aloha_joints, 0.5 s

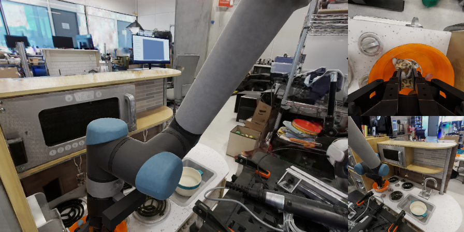R joints -167 -45 109 -157 -83 186, 530 290 135, 2 12 -99, -14 98 12, 17. Camera 234 393 572, 61 -70 -37, -74 -67 5
[-2.912, -0.792, 1.907, -2.734, -1.457, 3.238, 0.20]

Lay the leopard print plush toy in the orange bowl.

[-2.912, -0.788, 1.906, -2.739, -1.456, 3.238, 0.54]
